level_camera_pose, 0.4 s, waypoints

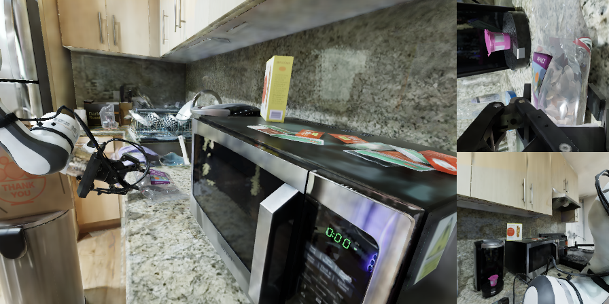R -266 324 704, 85 39 36, -36 92 -15, 60. Camera 366, 2 28 96, 100 -7 0
R434581426585539536464592485060

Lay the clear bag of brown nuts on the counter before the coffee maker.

R433581426584539537464592484059
